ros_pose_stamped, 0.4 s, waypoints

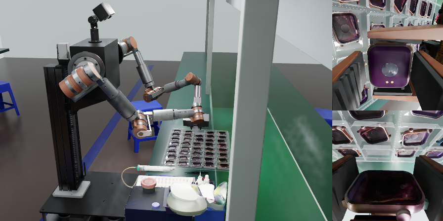R 503 90 92, 0 71 -71, -100 0 -1, 46. L 506 104 108, 1 -71 -71, 3 -71 71, 37. Camera 517 -1776 874, -10 93 -34, 99 10 0
right_pose: {position: {x: 0.5034, y: 0.0899, z: 0.0923}, orientation: {x: -0.654, y: 0.653, z: 0.269, w: 0.273}}
right_gripper: {position: 0.0457}
left_pose: {position: {x: 0.5058, y: 0.1035, z: 0.1078}, orientation: {x: 0.924, y: 0.014, z: 0.000, w: 0.383}}
left_gripper: {position: 0.0375}

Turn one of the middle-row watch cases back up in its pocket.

right_gripper: {position: 0.0603}
left_pose: {position: {x: 0.5056, y: 0.1032, z: 0.1077}, orientation: {x: 0.924, y: 0.014, z: 0.000, w: 0.383}}
left_gripper: {position: 0.0250}
